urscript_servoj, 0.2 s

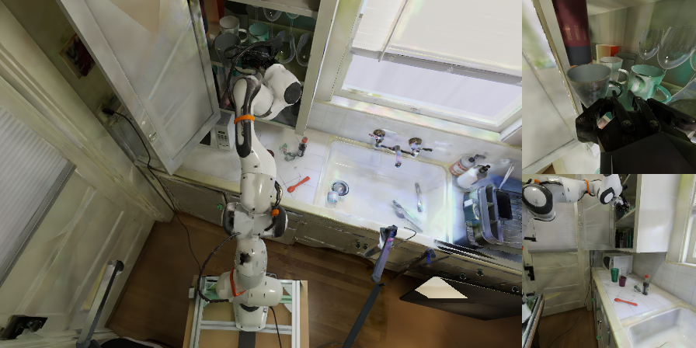R joints -7 21 2 -57 49 139 129, 826 6 724, 87 42 -27, 44 -90 0, 31. Camera -95 -33 1493, 45 -1 -89, 0 -100 1
servoj([-0.1145, 0.3664, 0.0287, -0.9937, 0.8509, 2.4190, 2.2446])
rq_move(165)

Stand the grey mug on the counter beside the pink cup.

servoj([-0.1062, 0.4263, 0.0260, -0.9053, 0.8366, 2.4186, 2.2668])
rq_move(166)
